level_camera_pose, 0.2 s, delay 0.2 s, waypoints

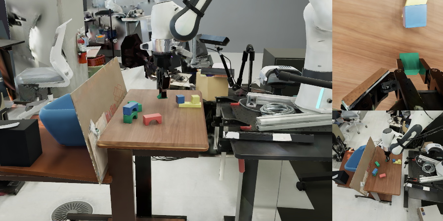R -12 371 1235, 1 100 0, 24 0 -97, 29. Camera 428, 0 34 94, 100 0 0
R497593559501600500524500403029

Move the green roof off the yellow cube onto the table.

R496600559501600500524500403000
